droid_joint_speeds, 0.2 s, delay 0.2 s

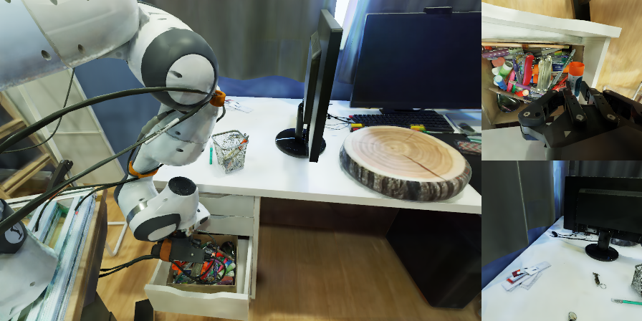R joints 15 78 10 -127 -3 199 -51, 248 207 -233, -16 15 -98, -94 27 19, 25. Camera 311 -322 500, 23 78 -58, 96 -29 0

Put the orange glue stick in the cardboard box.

[-0.01, 0.13, 0.00, 0.15, -0.01, -0.02, -0.02, 1.00]
